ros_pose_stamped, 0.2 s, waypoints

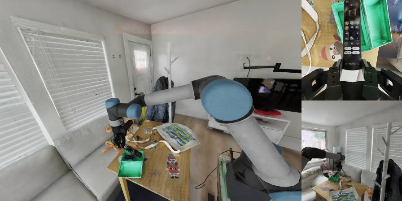R 697 274 148, -1 0 -100, -23 97 0, 35. Camera 269 569 617, 50 -79 -36, -86 -51 -6
pose: {position: {x: 0.6966, y: 0.2739, z: 0.1476}, orientation: {x: 0.115, y: -0.993, z: 0.000, w: 0.006}}
gripper: {position: 0.0350}

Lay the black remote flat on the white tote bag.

pose: {position: {x: 0.6978, y: 0.2737, z: 0.1557}, orientation: {x: 0.115, y: -0.993, z: 0.000, w: 0.000}}
gripper: {position: 0.0000}
